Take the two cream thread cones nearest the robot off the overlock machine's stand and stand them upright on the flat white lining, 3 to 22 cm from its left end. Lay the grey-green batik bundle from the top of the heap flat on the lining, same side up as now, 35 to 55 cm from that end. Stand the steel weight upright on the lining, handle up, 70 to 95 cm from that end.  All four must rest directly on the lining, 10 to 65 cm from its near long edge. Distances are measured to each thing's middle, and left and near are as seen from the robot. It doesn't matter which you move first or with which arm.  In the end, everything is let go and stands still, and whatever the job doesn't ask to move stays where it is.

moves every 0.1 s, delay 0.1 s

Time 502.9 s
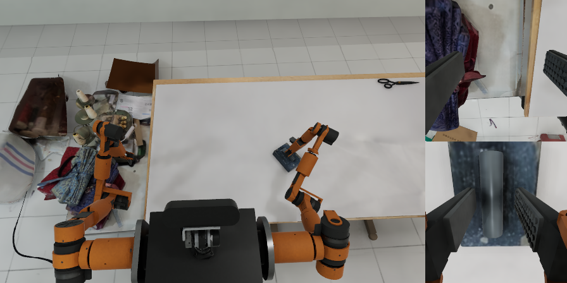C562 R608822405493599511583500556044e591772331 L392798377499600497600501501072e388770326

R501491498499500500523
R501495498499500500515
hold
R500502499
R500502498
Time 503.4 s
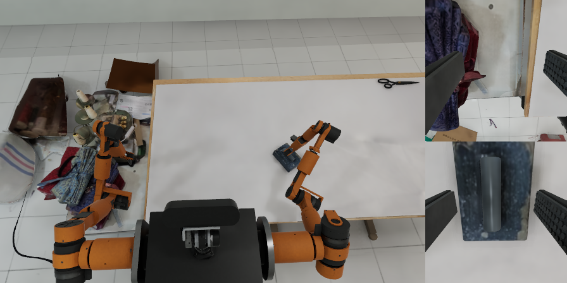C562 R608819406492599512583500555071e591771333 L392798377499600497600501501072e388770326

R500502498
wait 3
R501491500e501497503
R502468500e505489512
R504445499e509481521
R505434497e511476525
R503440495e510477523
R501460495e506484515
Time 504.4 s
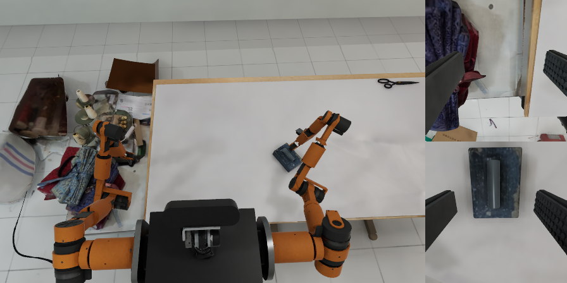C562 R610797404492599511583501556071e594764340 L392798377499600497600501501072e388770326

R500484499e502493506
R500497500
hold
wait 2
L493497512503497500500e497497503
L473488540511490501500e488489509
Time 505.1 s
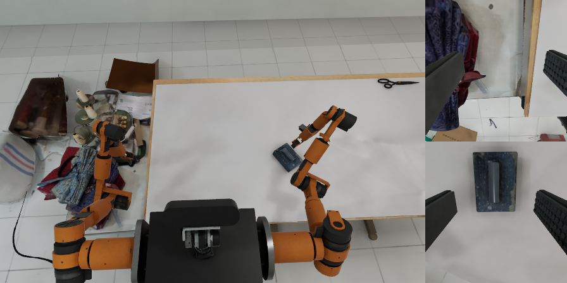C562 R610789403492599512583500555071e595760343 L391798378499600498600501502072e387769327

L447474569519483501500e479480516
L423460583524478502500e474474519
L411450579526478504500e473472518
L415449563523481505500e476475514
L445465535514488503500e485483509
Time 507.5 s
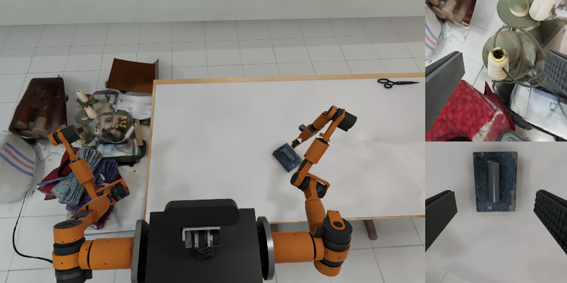C562 R610789403492599512583500555071e595760343 L319797420472579555589500546072e387770324

L496511506500500500492
L496511505500500500492
L496510505500500500489
L496511506500500500495
L496511506500500500493
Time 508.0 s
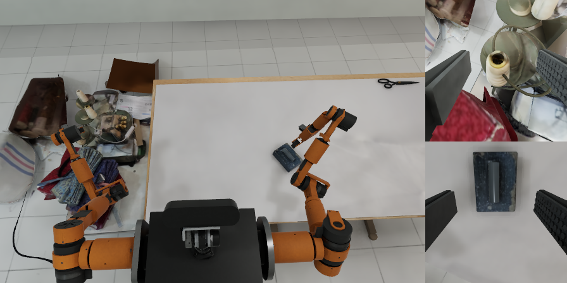C562 R610789403492599512583500555071e595760343 L318802424472579555589500545061e386770324

L496510505500500500495
L497509505500500500493
L497509506
L497508505500499500495
L497507505
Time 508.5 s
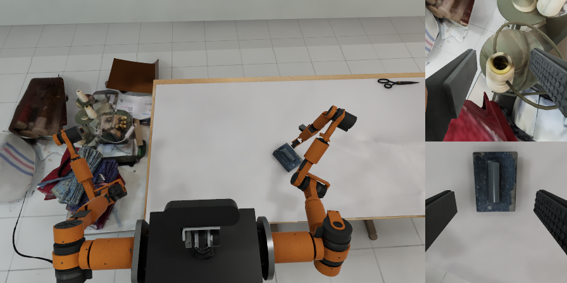C562 R610789403492599512583500555071e595760343 L316808426472579555589500545051e385769324

L499503503
hold
L500500500501500500470
L500500500501500500470
L500500500500500500481
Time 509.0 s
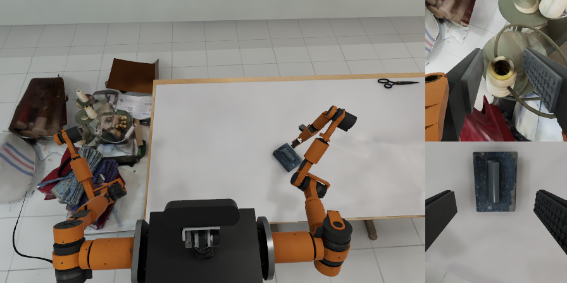C562 R610789403492599512583500555071e595760343 L315809427471578555589500546034e385769325

L500500500500500500490
L500499500500500500490
L500501500500500500490
L501496503
L504491505
L505490506
L505490507
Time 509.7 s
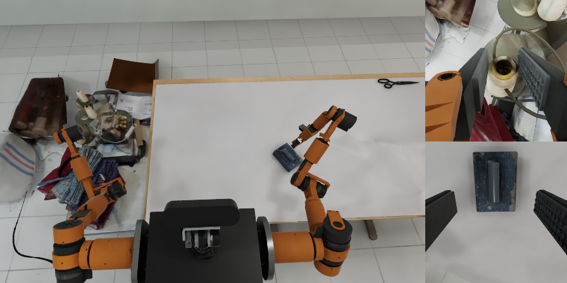C562 R610789403492599512583500555071e595760343 L316807428471578555589500546029e385768326

L505490507
L504489507
L503490505
L504489505
L503489504
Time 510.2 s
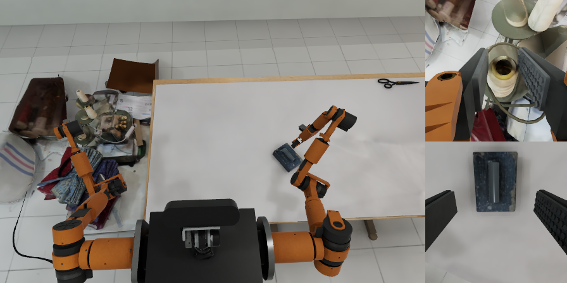C562 R610789403492599512583500555071e595760343 L318801432471578555589500546029e385765329

L502488503
L501488501
L500487501
L500487500
L500487500
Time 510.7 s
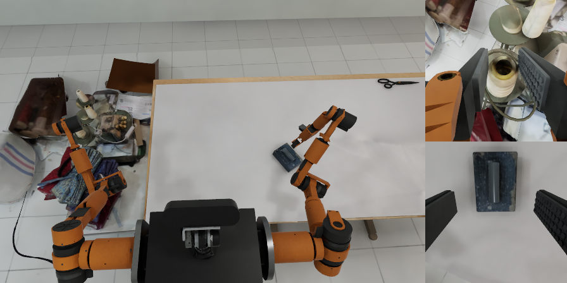C562 R610789403492599512583500555071e595760343 L319795433472579555589500546029e385763331

L500487500
L500487501
L500487501
L500488500
L500493500
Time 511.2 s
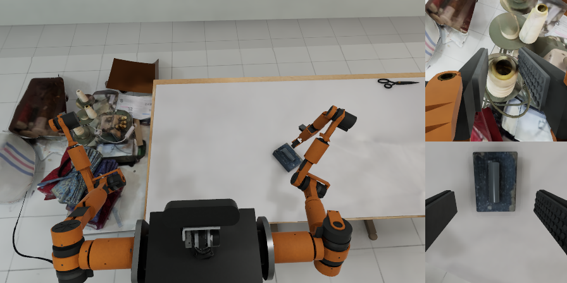C562 R610789403492599512583500555071e595760343 L319789433472579555589500546029e385761334

L500497500
hold
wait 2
L501499502e499499500
L506495508501502501490e498499501
L514489516502503502490e497499501
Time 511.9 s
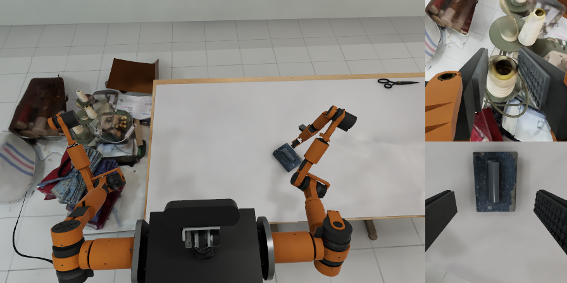C562 R610789403492599512583500555071e595760343 L320787434471578555589500546029e384760334

L522485522503504502490e496499501
L530482528504506503490e496499501
L539481531505508504490e496499501
L550482533505509504490e496499501
L559485532505510503490e495498502
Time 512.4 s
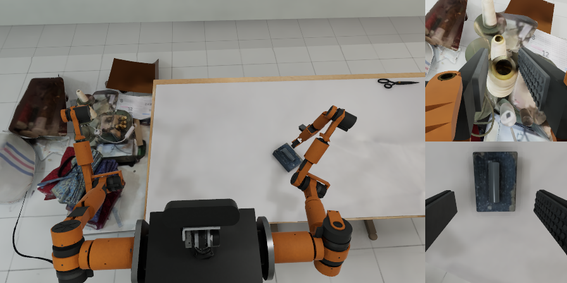C562 R610789403492599512583500555071e595760343 L335778448474573563593503536029e382759335

L568488530504512503490e495497503
L575494525503513502490e495497503
L583501519503513502490e495497503
L586508511502513501490e496498503
L588516503500514501490e497497503
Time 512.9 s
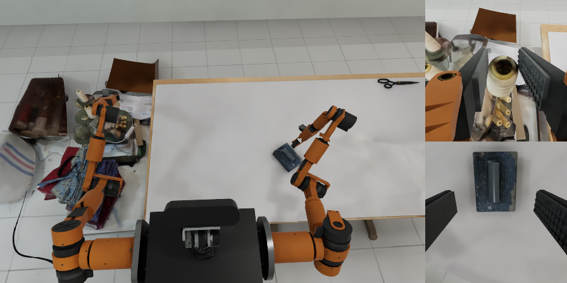C562 R610789403492599512583500555071e595760343 L375774464486567573599505514029e380757336

L589524494498515501490e498497504
L585530486497514500490e499498503
L582535478496513499490e499499502
L575539470495512500490e499499502
L565540466495511500490e499500501
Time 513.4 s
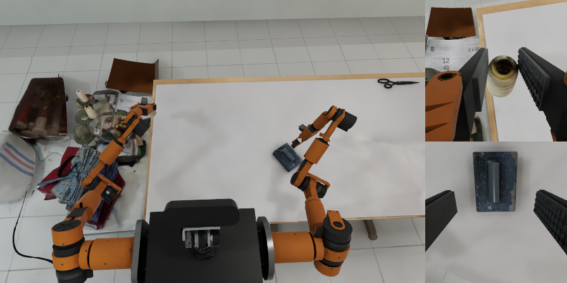C562 R610789403492599512583500555071e595760343 L422789459505570571599504489029e379756338

L557541463494511500490e500500500
L547539463494509500490e500500500
L537534466494507500490e500500500
L528528471495505500490e500500500
L519520478497504500490e500500500
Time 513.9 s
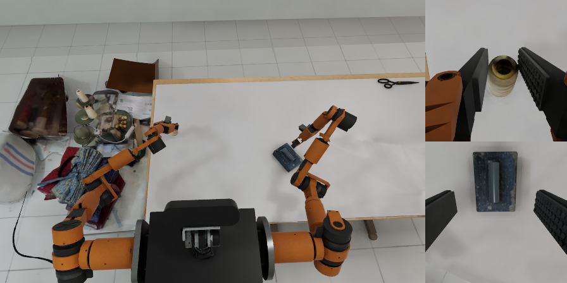C562 R610789403492599512583500555071e595760343 L449809441517577561596501472029e379756338

L510512487498502500490e499501499
L504505495e500500500
hold
hold
hold
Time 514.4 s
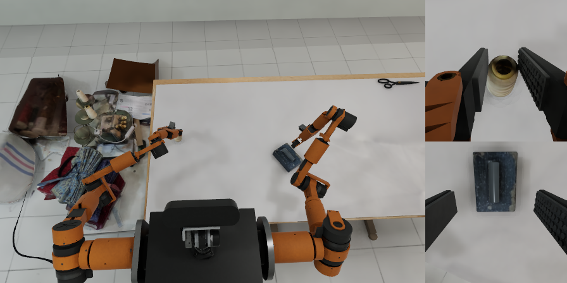C562 R610789403492599512583500555071e595760343 L453814437518579559595500470029e379757338

hold
L500505500
L500510500
L500509500e510517488
L500508500e513521485
L501508499
L501506499
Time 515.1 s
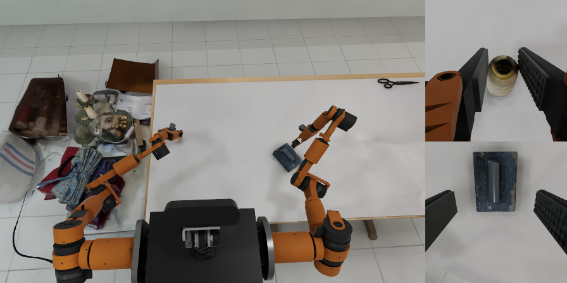C562 R610789403492599512583500555071e595760343 L453818437518579559595500470029e382762334

L500506500e508512490
L500505500e510514489
L500504500
hold
L500500499500501500514
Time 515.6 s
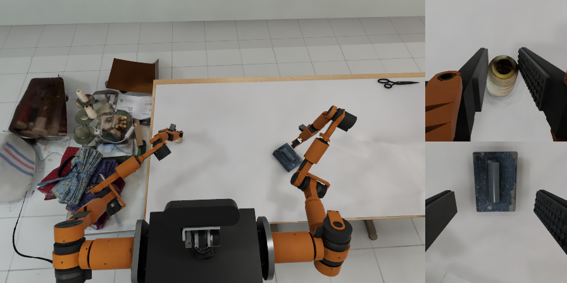C562 R610789403492599512583500555071e595760343 L453819437519578559595500470029e386766332

L500500499500501500506
L500500500500500500520
L500499500500500500515e506506495
L500494499500500500517e506506495
L500491497500500500509
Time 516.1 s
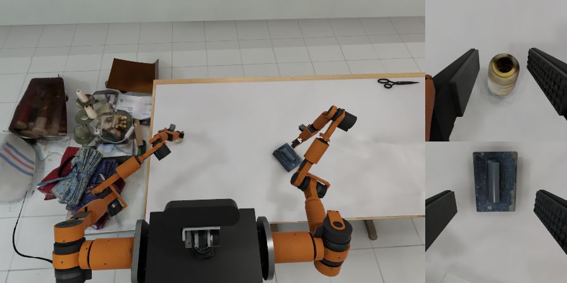C562 R610789403492599512583500555071e595760343 L453820437519579559595500469048e386766331

L499489498500500500511
L498488498500500500508
L498488498500500500511
L498488498500500500508
L498488498500500500512
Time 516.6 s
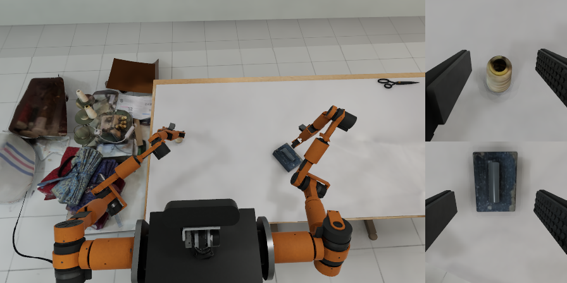C562 R610789403492599512583500555071e595760343 L453814435519579559595500469062e386766331

L498489498500500500509
L499493499501500500506e503503497
L499497500e504504497
hold
hold
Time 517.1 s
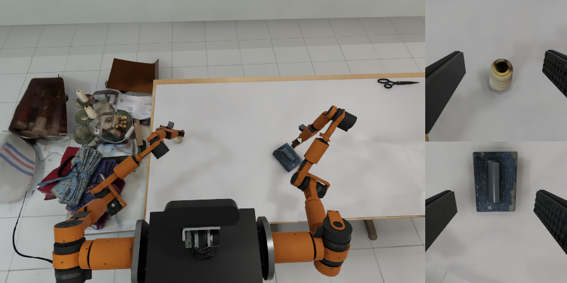C562 R610789403492599512583500555071e595760343 L452810435519578559595500470071e386766331

hold
L492499507500499500500e500499500
L471496524502495500500e496497502
L442492544504489501500e491495502
L413488558506484501500e488493503
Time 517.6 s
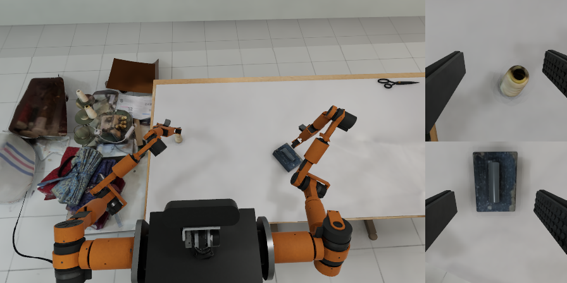C562 R610789403492599512583500555071e595760343 L444809441515577561597501475071e384765331

L392486561507481500500e484493502
L371485557508478501500e482491502
L362485545507477500500e483491501
L360488531506478500500e484491501
L367491516506480500500e484491500
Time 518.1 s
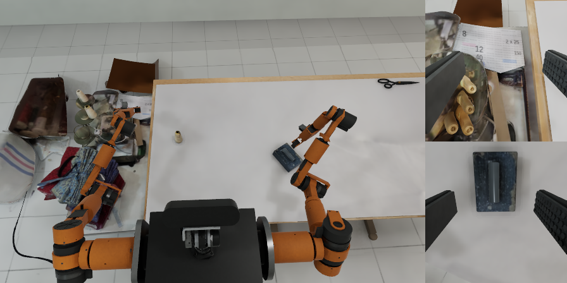C562 R610789403492599512583500555071e595760343 L378802467488569572599503514071e376761332

L382496503505482500500e486493499
L401500495503485499500e489493500
L428501493502489499500e493494501
L460501494501494499500e496497500
L486501497e498499500
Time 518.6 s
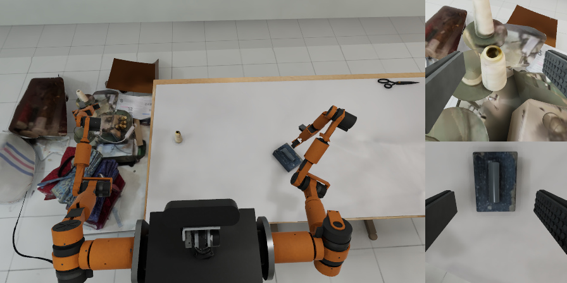C562 R610789403492599512583500555071e595760343 L326801465469564570591500540071e370757332

L497501499
hold
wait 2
L499505503
L498510506
L497511507500500500493
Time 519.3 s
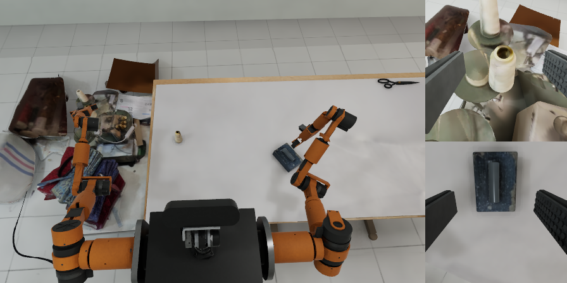C562 R610789403492599512583500555071e595760343 L323803466469564570591500541071e370756333

L497511507501500500493
L497511507501499500490
L498511507500500500495
L498509507500500500494
L498508507
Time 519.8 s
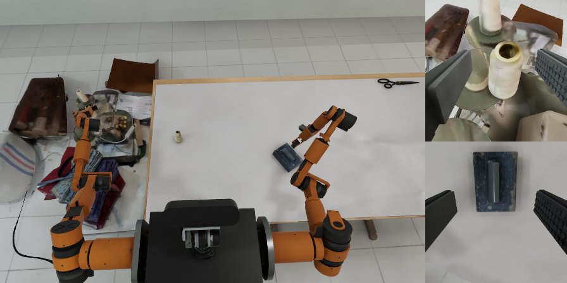C562 R610789403492599512583500555071e595760343 L321809469468564570591500542060e371752336

L498506507500500500495
L497505507
L499502504
hold
L500501500500500500464
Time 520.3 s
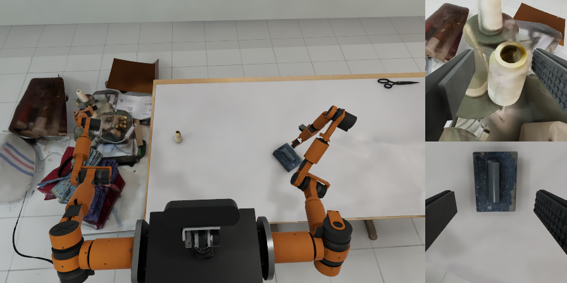C562 R610789403492599512583500555071e595760343 L320812472468564570591500542054e371747340

L500501500500500500464
L500500500500500500475
L500500500500500500488
L500500500500500500488
L500500500500500500488
L500494500
L500488499
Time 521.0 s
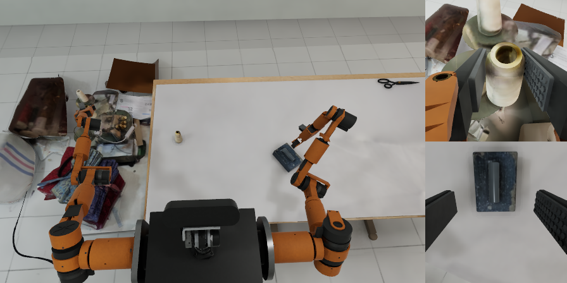C562 R610789403492599512583500555071e595760343 L320811472468564570591500542032e371747340

L500493499
L500492500
L499488500
L499493500
L500492500
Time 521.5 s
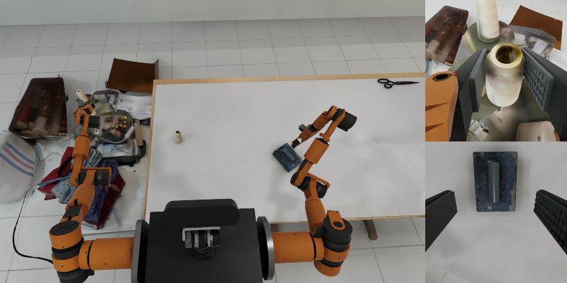C562 R610789403492599512583500555071e595760343 L321806472468564570591500541032e371748339

L500488500
L500493500
L500492500
L500488500
L500492500
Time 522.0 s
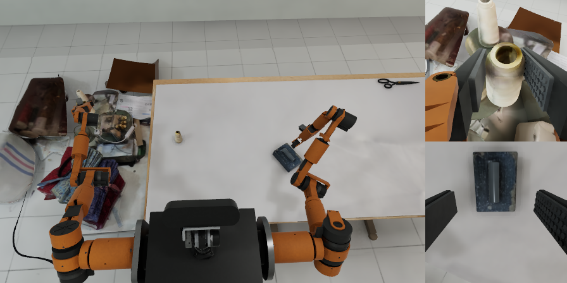C562 R610789403492599512583500555071e595760343 L321801472468564570591500541032e370748339

hold
hold
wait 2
L505494502e501499501
L521477508500503500490e504497503
L542456514501506500490e507496506
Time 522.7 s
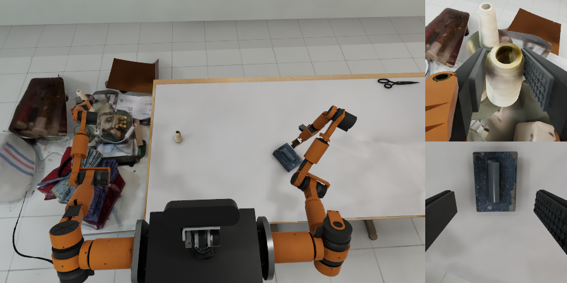C562 R610789403492599512583500555071e595760343 L323798472469564570591500541032e370748340

L561440515502509500490e511495508
L572434508501511501490e513494509
L580429501501512501490e514492510
L580433493500513501490e514491510
L571443487500512502490e513492509
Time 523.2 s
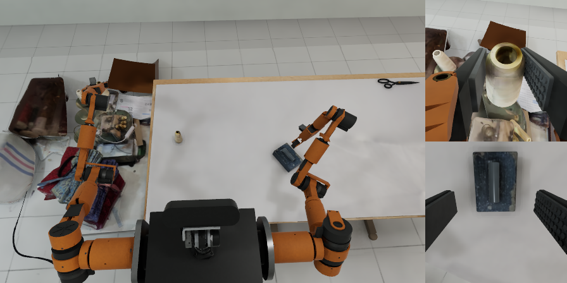C562 R610789403492599512583500555071e595760343 L358765478481562576597501523032e376745344

L553458486501509502490e509494506
L532474491501506501490e505496504
L511492496e503498502
L502498499
hold
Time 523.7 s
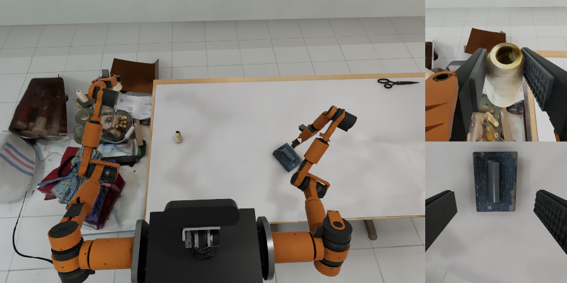C562 R610789403492599512583500555071e595760343 L378749474489562578599503511032e380743346

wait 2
L509511500499502500490e505505498
L531539499498508500490e515520491
L557571493497516500490e527539480
L576595483497520500490e536550469
L586607473497520498490e542555459
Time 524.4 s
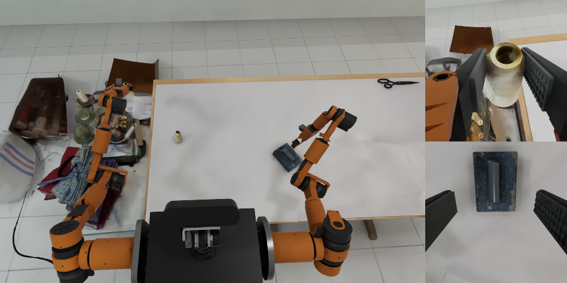C562 R610789403492599512583500555071e595760343 L395769473502564577600505493032e388753341

L582605462498518497490e543551453
L572591458499515497490e539543452
L557569462500511497490e533530460
L533541475500506498490e520517474
L512516489e507506490
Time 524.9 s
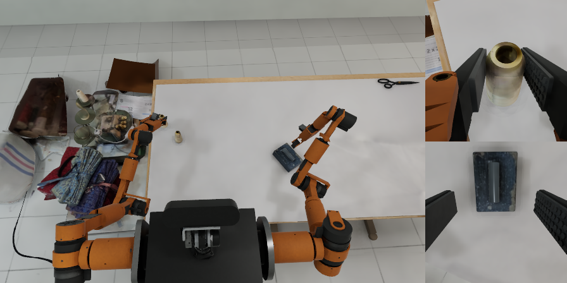C562 R610789403492599512583500555071e595760343 L431813458525564572594502466032e407775321

L503502498
hold
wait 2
L500505500
L500509501
L500510500
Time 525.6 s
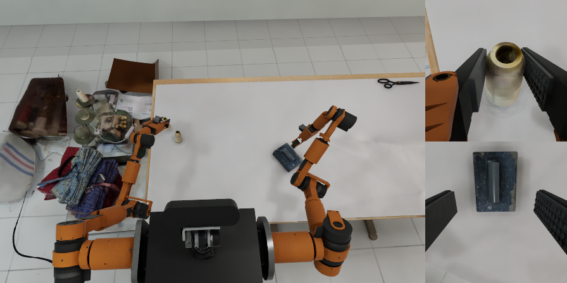C562 R610789403492599512583500555071e595760343 L435817456527564572594501465032e409777319

L500508500e486501501
L500507500e484501501
L498507500
L499506500
L501505500
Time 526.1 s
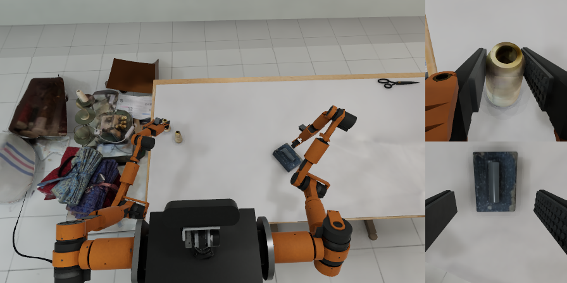C562 R610789403492599512583500555071e595760343 L434822456527564572594501465032e405777319

L500503500
Le493500501
L500501499500500500514e492500501
L500500499500500500506
L500500500500500500522
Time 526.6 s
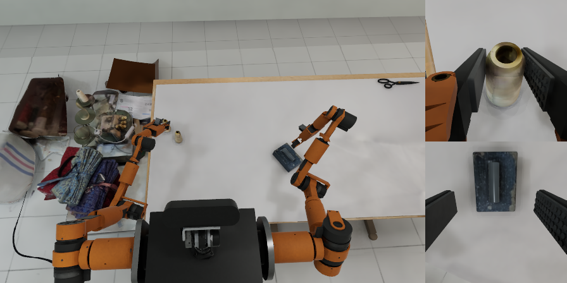C562 R610789403492599512583500555071e595760343 L434823456527564572594501465035e403777319

L500500500500500500517
L500495498500500500517
L499491497500500500508e490500501
L499489497500500500509e489500501
L498489497500500500507
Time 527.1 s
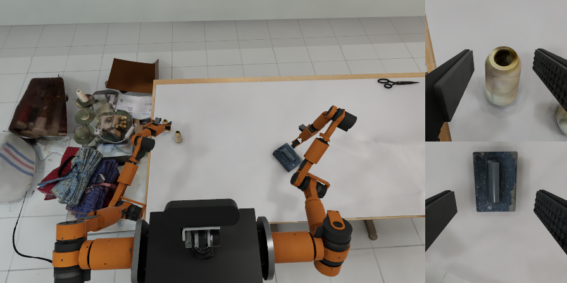C562 R610789403492599512583500555071e595760343 L434820455527564572594501465058e402777318

L498489497500500500510
L498490497500500500507
L499490497499500500509
L499490497499500500507
L499495498500500500505
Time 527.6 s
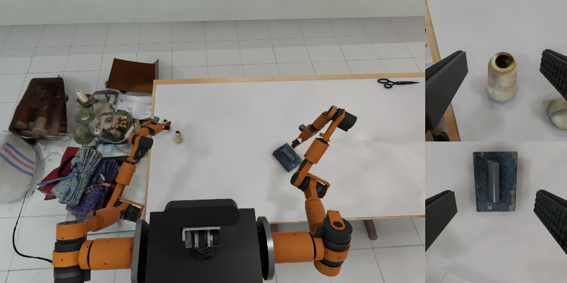C562 R610789403492599512583500555071e595760343 L433815453527564572594501465068e400777318

hold
hold
hold
L498499500499499499500e499500500
L490496498497497496500e497499501
L480493496495495492500e494499501
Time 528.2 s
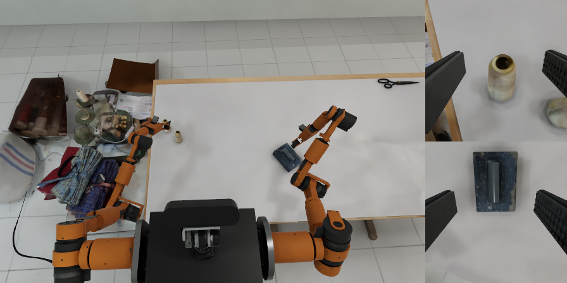C562 R610789403492599512583500555071e595760343 L433813453527565571594499466071e399777318

L472487494493493489500e491497502
L467481490491493486500e489496504
L467473485490493483500e487495505
L467464481491494482500e486494505
L468454477492496480500e485493506
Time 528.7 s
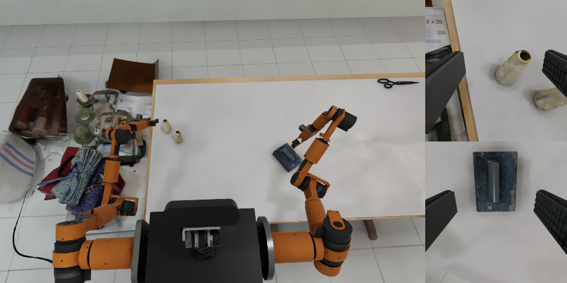C562 R610789403492599512583500555071e595760343 L417803446536566566593470479071e394775320

L471447472493498479500e485492506
L473438466496500480500e484492506
L475433459499503481500e484492505
L477434454501505484500e485492505
L478436449503507487500e486491505
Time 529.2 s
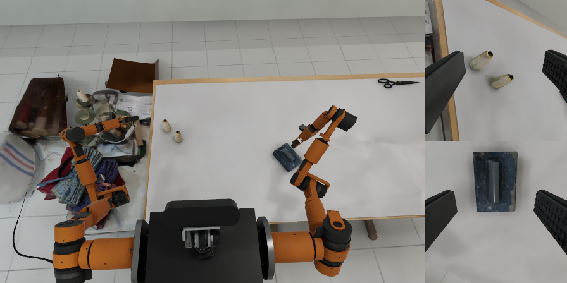C562 R610789403492599512583500555071e595760343 L403772427559553561575436482071e386772322

L480440445505508491500e487491505
L482450445506507494500e489492504
L484460446507507497500e490493504
L486471450507507500500e491493504
L489480457506506502500e492493504
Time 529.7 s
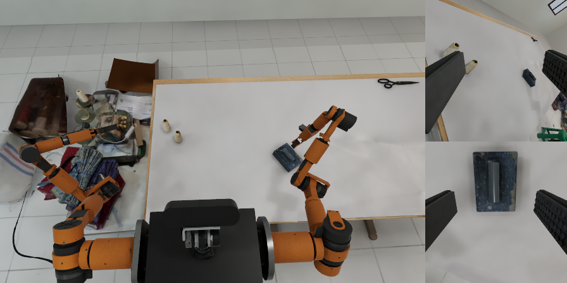C562 R610789403492599512583500555071e595760343 L395745397573539556563431465071e380767324

L491486465505504503500e493495503
L493491474504503503500e495496502
L496496485e497498501
L499499495e499499500
hold
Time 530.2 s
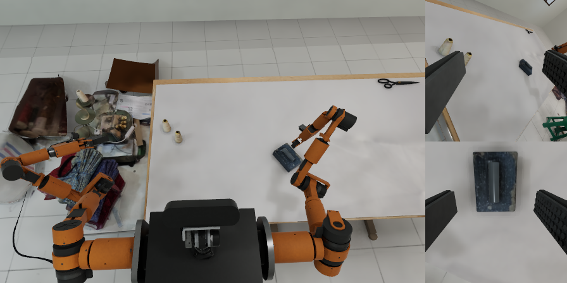C562 R610789403492599512583500555071e595760343 L392739383575538554563436457071e377766324

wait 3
L494505499498498498500e498503496
L479520494493494495500e493511484
L459538486486488490500e486520467
L442552476482482487500e481526452
L427562463479477485500e477528438
